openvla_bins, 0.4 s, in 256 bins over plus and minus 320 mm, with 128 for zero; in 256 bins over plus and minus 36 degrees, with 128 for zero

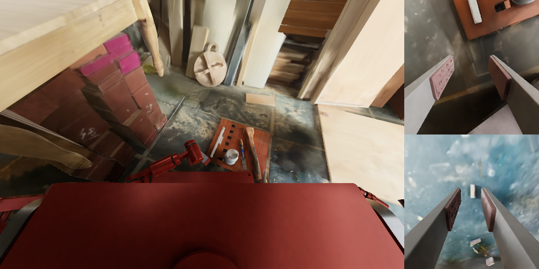R 727 433 784, 0 54 84, -99 -14 9, 26. L -9 160 784, 15 39 91, 73 58 -37, 45. Base. Camera 928, 0 -53 -85

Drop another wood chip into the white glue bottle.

128 131 132 128 127 127 70 128 128 128 128 128 128 123 128 128 128
